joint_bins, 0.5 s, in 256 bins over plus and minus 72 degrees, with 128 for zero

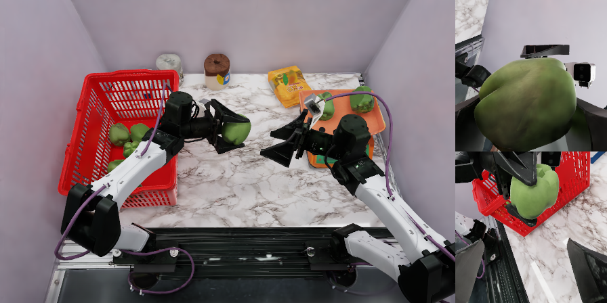R joints 20 56 44 9 -47 24, 239 -73 311, 38 92 -5, 81 -36 -46, 103. L joints -27 80 59 0 45 -96, 278 6 297, 27 -92 -27, 42 -14 90, 75. Camera -159 45 959, 49 0 -87, 0 -100 0

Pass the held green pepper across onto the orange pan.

129 143 127 166 122 129 254 128 128 128 128 128 128 85
